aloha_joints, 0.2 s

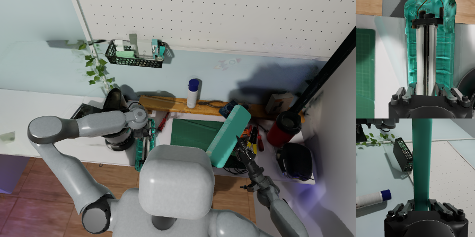R joints 40 -24 -107 118 -33 29 56, 382 -285 258, 69 57 45, -25 -40 88, 29. L joints 119 47 -82 -111 2 -23 61, 438 163 44, 9 -5 -99, -11 99 -6, 39. Camera -114 -40 1119, 56 3 -83, 9 -100 2
[2.084, 0.814, -1.432, -1.930, 0.032, -0.401, 1.063, 0.44, 0.703, -0.415, -1.876, 2.062, -0.572, 0.504, 0.974, 0.32]

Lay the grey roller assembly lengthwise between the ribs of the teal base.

[2.098, 0.816, -1.425, -1.929, 0.045, -0.395, 1.054, 0.00, 0.703, -0.415, -1.876, 2.062, -0.572, 0.504, 0.974, 0.00]
